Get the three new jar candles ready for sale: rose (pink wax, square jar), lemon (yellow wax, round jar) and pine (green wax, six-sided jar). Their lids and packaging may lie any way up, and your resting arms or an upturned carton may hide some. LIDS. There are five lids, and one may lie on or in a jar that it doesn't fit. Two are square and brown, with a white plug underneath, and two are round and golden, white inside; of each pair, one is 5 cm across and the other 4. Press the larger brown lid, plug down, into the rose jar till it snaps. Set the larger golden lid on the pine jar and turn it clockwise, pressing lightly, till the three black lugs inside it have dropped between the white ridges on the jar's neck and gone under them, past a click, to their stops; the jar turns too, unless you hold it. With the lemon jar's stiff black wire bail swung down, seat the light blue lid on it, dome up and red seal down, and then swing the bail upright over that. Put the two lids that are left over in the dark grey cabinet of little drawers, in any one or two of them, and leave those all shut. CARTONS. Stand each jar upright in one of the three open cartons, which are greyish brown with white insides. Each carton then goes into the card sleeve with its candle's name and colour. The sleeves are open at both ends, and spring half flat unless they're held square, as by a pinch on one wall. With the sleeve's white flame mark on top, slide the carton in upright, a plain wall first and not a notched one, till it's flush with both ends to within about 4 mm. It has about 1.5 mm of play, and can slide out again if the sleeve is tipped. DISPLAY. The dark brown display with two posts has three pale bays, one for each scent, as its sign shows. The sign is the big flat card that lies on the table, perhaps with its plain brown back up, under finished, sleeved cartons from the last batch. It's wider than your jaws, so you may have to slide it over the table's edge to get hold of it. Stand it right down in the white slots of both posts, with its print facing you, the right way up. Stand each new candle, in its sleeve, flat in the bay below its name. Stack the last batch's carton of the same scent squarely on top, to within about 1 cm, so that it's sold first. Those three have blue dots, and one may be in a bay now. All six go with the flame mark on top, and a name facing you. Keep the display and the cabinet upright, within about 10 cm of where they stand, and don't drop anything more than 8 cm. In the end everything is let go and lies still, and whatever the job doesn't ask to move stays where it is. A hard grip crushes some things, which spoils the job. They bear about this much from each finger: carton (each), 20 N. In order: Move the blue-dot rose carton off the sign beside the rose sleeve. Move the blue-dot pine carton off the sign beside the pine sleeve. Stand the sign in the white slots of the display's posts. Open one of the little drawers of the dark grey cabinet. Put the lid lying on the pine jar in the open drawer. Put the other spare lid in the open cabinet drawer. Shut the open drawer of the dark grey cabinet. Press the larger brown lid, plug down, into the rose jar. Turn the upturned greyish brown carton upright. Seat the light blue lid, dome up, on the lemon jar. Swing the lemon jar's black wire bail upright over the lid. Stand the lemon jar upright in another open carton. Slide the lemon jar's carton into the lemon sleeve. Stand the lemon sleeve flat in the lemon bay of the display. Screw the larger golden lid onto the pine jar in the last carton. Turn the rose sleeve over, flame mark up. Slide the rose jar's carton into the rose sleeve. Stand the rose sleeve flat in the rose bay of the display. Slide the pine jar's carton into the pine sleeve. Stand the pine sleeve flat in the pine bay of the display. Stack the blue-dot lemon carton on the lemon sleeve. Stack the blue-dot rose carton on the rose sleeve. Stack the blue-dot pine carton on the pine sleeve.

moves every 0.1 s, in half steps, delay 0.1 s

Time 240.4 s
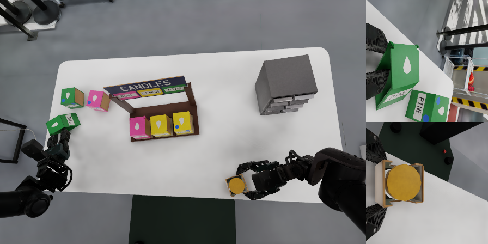C574 R519714243439577481470500595062e569598208 L333712298462552577590500544025e333608220

R500500500500500500504 L512498503500500500488
L508500501500502500489
L502500500500500500491
L500502498500500500493
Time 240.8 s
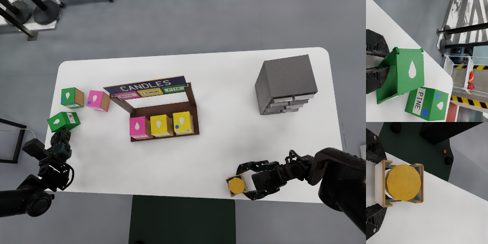C574 R519714243439577481470500595062e569598208 L335711299463552577590500544012e334608221

L498502496500500500494
L500502496500500500495
L498502496498500500495
L498504496
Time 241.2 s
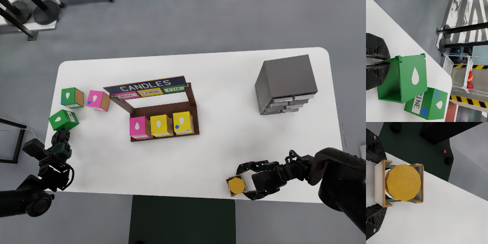C574 R519714243439577481470500595062e569598208 L335711299463551577590499544005e334608221

L498502496
L498502496
L498504496492500497504
L498504498485500493500
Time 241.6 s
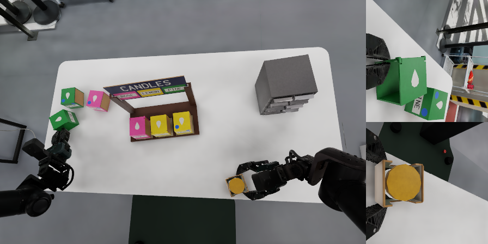C574 R519714243439577481470500595062e569598208 L335711299463552577590499543004e333607221

L500504498481498492500
L500502498479498492500
L500500498481500490500
L500500498481500490500
